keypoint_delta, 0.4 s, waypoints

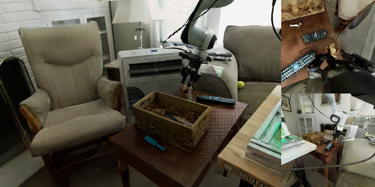R 250 454 1011, -39 91 -12, -49 -10 87, 46. Camera 531, -3 44 90, 100 7 0

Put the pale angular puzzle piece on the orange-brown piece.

R501419495502499496501502495
